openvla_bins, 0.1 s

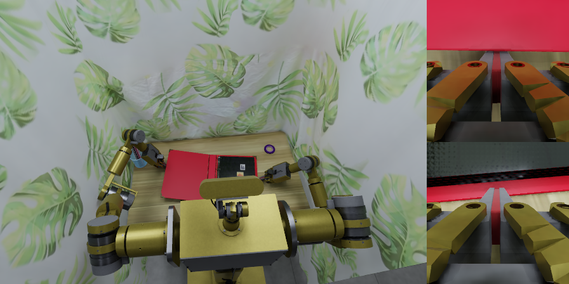R 282 224 1404, -60 37 71, 16 -82 56, 0. L -295 151 1451, 40 53 74, -4 82 -57, 0. Camera 1306, -3 -57 -82

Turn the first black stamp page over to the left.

128 128 128 128 128 128 0 128 129 129 128 128 128 0
